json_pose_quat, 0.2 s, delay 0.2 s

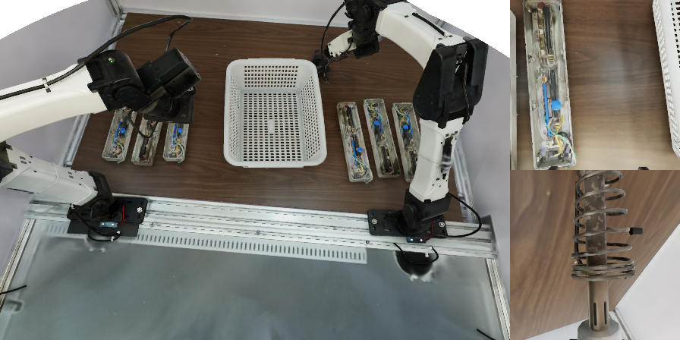R 510 -294 124, 51 -32 -80, 86 29 43, 23. L 201 192 187, 47 -10 -88, -7 -100 7, 43. Camera -201 4 776, 40 1 -92, 5 -100 1
{"right": {"position": [0.510, -0.294, 0.124], "rotation": [0.313, 0.597, 0.738, 0.037], "gripper": 0.023}, "left": {"position": [0.201, 0.192, 0.187], "rotation": [0.043, 0.969, -0.023, 0.243], "gripper": 0.043}}

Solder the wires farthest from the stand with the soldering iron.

{"right": {"position": [0.508, -0.309, 0.152], "rotation": [0.321, 0.601, 0.732, 0.027], "gripper": 0.000}, "left": {"position": [0.193, 0.144, 0.221], "rotation": [0.050, 0.937, -0.017, 0.346]}}
